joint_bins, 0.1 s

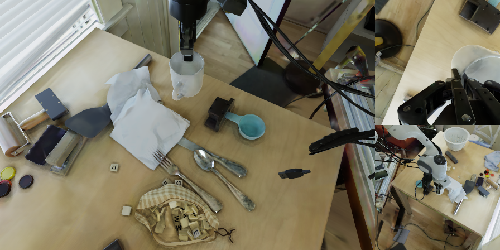R joints -8 20 -11 -120 7 138 -24, 543 -186 148, -1 3 -100, -2 100 3, 7. Camera 518 204 535, 3 -45 -89, -100 -7 0

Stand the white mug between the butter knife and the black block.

129 126 129 125 128 128 129 0
